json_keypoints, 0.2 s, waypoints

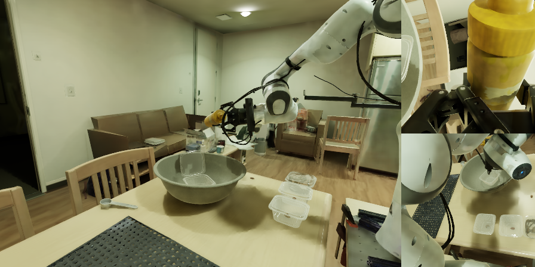R 685 -51 317, 92 36 -15, 23 -19 95, 54. Camera 229 747 463, 54 -81 -23, -83 -56 2
{"arm": {"points": [574.4, -94.1, 334.3, 676.7, -43.8, 281.6, 693.3, -58.1, 352.1]}}

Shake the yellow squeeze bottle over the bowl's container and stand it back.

{"arm": {"points": [599.7, -59.0, 319.4, 708.5, -11.4, 294.9, 706.8, -3.1, 328.4]}}
